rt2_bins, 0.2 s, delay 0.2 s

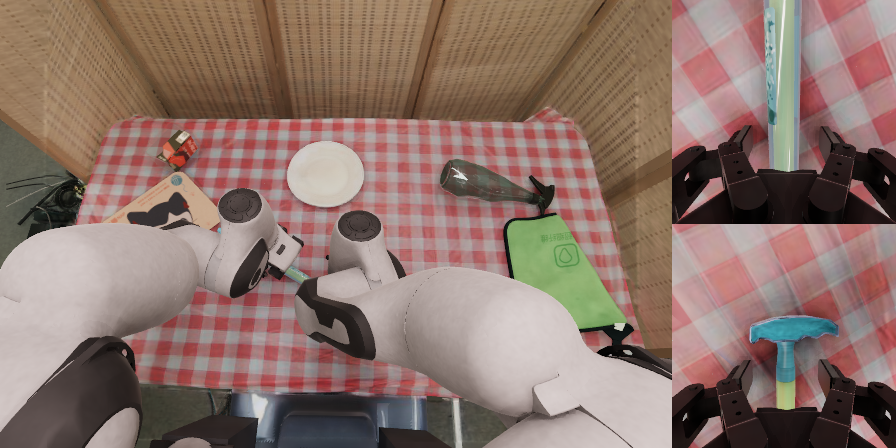R 373 -44 25, -20 3 -98, -88 43 20, 59. L 457 138 18, -1 0 -100, -89 46 1, 60. Camera 227 -25 885, 36 1 -93, 7 -100 1

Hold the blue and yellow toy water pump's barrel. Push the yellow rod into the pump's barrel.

0 128 128 155 128 129 128 77 129 129 157 129 128 129 76
